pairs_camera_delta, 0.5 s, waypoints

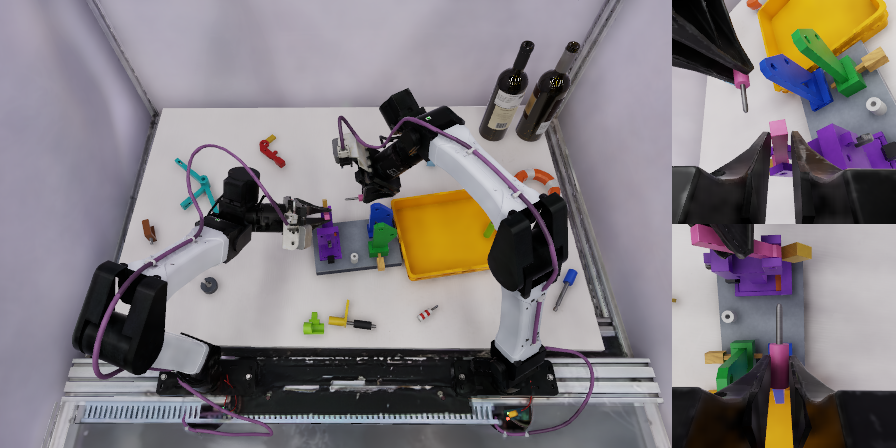R 61 -61 929, -65 42 63, -8 -87 49, 13. L -21 -18 917, 97 2 24, -7 97 22, 11. Camera 970, -3 -49 -87

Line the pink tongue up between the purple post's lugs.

R: position x=-18 y=+20 z=+27 rotation rx=-0.5 ry=-3.1 rz=-0.6 grip=-13 | L: position x=+0 y=+1 z=+0 rotation rx=-0.4 ry=-0.2 rz=+0.6 grip=-11
